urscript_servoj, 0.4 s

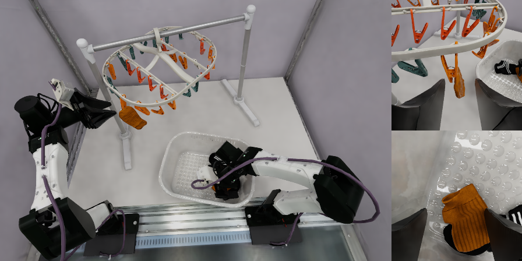R joints 47 69 33 -37 -24 -48, 109 -122 44, -13 49 -86, 99 15 -6, 76. L joints 25 64 57 8 84 -2, 296 253 358, 51 -86 0, -86 -51 2, 42. Camera -174 -26 881, 56 -1 -83, -5 -100 -3
servoj([0.8148, 1.1991, 0.5800, -0.6465, -0.4145, -0.8316]) # right
rq_move(38) # right
servoj([0.4289, 1.1178, 0.9870, 0.1371, 1.4651, -0.0264]) # left
rq_move(136) # left

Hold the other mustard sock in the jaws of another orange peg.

servoj([0.8129, 1.1941, 0.5819, -0.5955, -0.4376, -0.8503]) # right
rq_move(133) # left
